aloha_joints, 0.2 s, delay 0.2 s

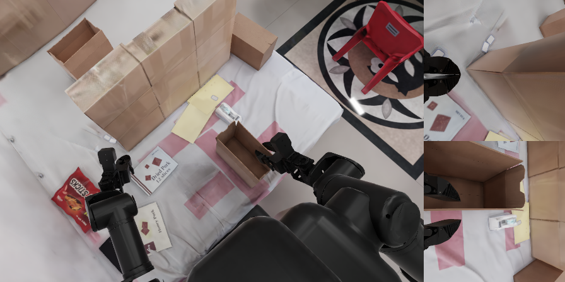R joints 56 -13 -16 -141 -20 42 2, 221 -325 142, 64 0 -76, -1 -100 0, 32. L joints -25 4 -21 -69 -12 43 -29, 567 72 70, 50 -40 -77, -62 -79 0, 0. Camera 170 -21 1101, 20 -19 -96, -68 -73 0
[-0.430, 0.076, -0.361, -1.210, -0.208, 0.752, -0.505, 0.00, 0.981, -0.219, -0.285, -2.461, -0.355, 0.740, 0.030, 0.34]

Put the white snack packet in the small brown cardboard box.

[-0.535, 0.047, -0.480, -0.982, -0.324, 0.682, -0.649, 0.00, 0.981, -0.219, -0.285, -2.461, -0.355, 0.740, 0.030, 0.35]
